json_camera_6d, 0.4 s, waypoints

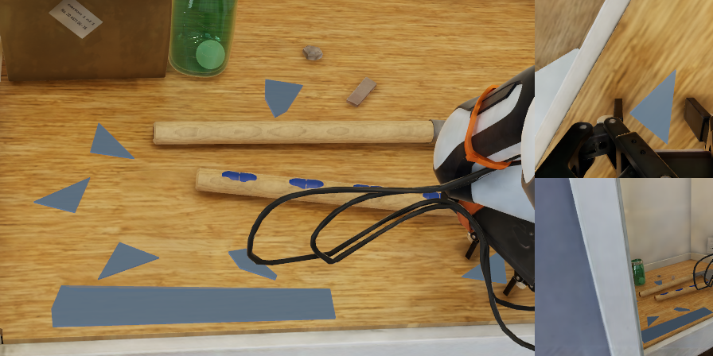R 276 112 1081, -13 64 76, -62 -65 44, 60. Camera 870, 14 -63 -77
{"arm": {"position": [0.276, 0.112, 1.081], "rotation": [-0.776, 0.409, -0.480, -0.616, -0.655, 0.438], "gripper": 0.060}}

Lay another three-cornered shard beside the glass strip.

{"arm": {"position": [0.276, 0.113, 1.082], "rotation": [-0.776, 0.409, -0.479, -0.616, -0.655, 0.438], "gripper": 0.055}}
